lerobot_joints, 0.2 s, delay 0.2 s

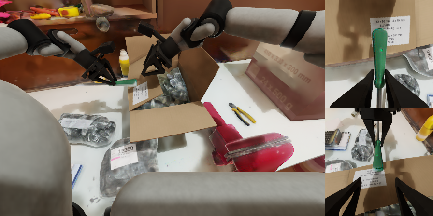R joints -77 32 -61 -99 57 33 -40, 490 121 279, 1 76 -65, 100 -1 0, 61. L joints -67 73 -59 -93 36 1 -76, 489 249 227, 0 -61 -79, -100 -1 0, 21. Torso joints 702. Base. Camera 63 60 517, 70 0 -72, 0 -100 0
{"right_j1.pos": -76.9, "right_j2.pos": 31.8, "right_j3.pos": -61.2, "right_j4.pos": -99.4, "right_j5.pos": 56.5, "right_j6.pos": 33.2, "right_j7.pos": -40.4, "right_grip.pos": 68, "left_j1.pos": -66.8, "left_j2.pos": 73.3, "left_j3.pos": -58.8, "left_j4.pos": -92.9, "left_j5.pos": 36.0, "left_j6.pos": 1.5, "left_j7.pos": -76.4, "left_grip.pos": 23, "t1.pos": 702.5, "forward.pos": 0.0, "left.pos": 0.0, "turn_left.pos": 0.0}

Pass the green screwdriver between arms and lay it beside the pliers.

{"right_j1.pos": -71.9, "right_j2.pos": 28.0, "right_j3.pos": -62.3, "right_j4.pos": -98.2, "right_j5.pos": 54.6, "right_j6.pos": 29.4, "right_j7.pos": -36.7, "right_grip.pos": 69, "left_j1.pos": -66.8, "left_j2.pos": 73.3, "left_j3.pos": -58.8, "left_j4.pos": -92.9, "left_j5.pos": 36.0, "left_j6.pos": 1.4, "left_j7.pos": -76.4, "left_grip.pos": 0, "t1.pos": 702.5, "forward.pos": 0.0, "left.pos": 0.0, "turn_left.pos": 0.0}
